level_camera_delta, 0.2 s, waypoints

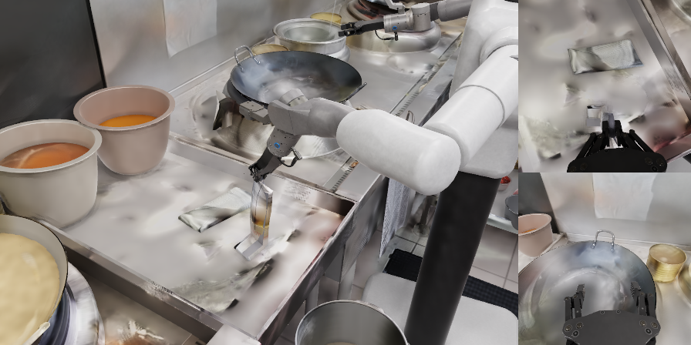R 288 529 1641, -94 24 24, 25 2 97, 70. L 1 661 948, -30 87 39, 79 0 61, 9. Camera 875, 0 56 83, 100 0 0

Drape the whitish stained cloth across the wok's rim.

R500500500500500500501 L509480499497496498491
